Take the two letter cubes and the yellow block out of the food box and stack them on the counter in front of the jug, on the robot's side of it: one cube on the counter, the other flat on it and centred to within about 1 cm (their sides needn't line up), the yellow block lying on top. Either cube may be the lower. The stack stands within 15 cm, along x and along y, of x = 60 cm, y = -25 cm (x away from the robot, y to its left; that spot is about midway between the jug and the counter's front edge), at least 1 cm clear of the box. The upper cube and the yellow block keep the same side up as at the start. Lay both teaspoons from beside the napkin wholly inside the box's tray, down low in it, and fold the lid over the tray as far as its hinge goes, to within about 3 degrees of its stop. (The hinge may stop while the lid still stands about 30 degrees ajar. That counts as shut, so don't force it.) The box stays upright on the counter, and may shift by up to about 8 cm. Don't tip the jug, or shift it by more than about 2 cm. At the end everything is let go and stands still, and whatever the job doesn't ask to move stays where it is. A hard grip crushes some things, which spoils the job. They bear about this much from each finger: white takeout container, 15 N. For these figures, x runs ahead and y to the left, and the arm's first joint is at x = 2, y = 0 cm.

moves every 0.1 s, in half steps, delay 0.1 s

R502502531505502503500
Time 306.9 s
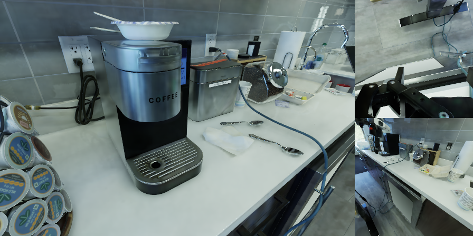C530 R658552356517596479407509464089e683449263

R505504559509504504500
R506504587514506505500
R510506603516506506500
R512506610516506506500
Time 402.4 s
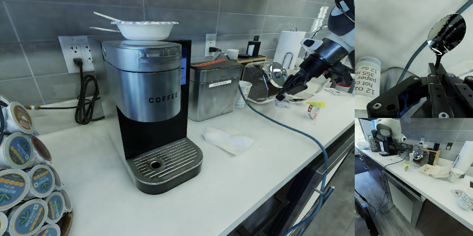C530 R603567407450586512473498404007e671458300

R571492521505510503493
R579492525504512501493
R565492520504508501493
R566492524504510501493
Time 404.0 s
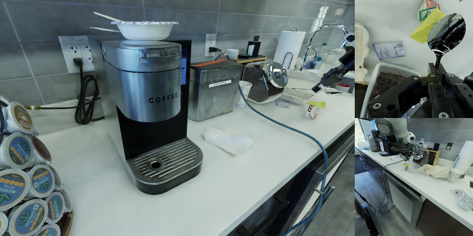C530 R648564424456585528445500416007e679457300

R553512577501514502493
R559512584501514502493
R550514574500512500493
R546520583500512500493
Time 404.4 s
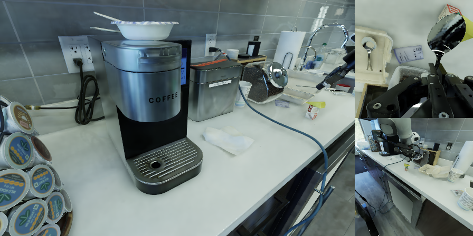C530 R657564431458585532439499421007e681459304

R541526593500514500493
R539530603500514500493
R532528593502512499493
R529534598502512499493
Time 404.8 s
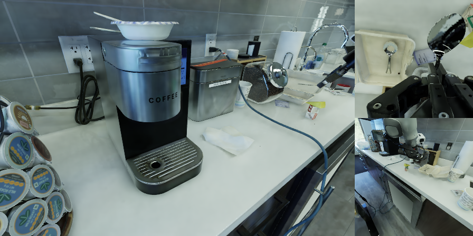C530 R665565440460585535433499426007e682463310

R527536605502514499493
R529538612501516498493
R522536602501512498493
R519538596501510498493
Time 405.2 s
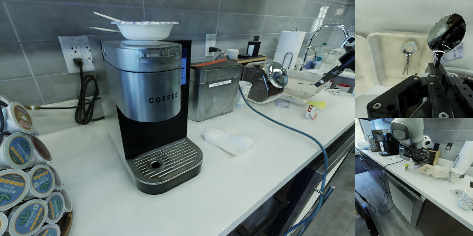C530 R670567450462585537427498431007e684469317

R514536587501510498493
R510532580501508498493
R508530570501506498493
R506526563501506498493
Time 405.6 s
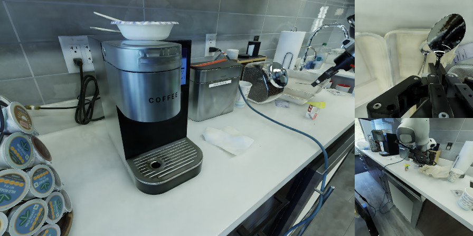C530 R673570459465585539424498436007e684475323

R504526555
R502524549
R501524543501502498493
R500524541
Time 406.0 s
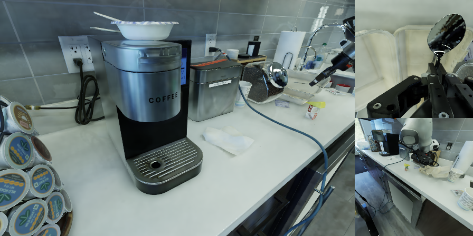C530 R674571464466585541422498438007e684479326

R500526541501502498493
R499524535
R497524530
R496522526
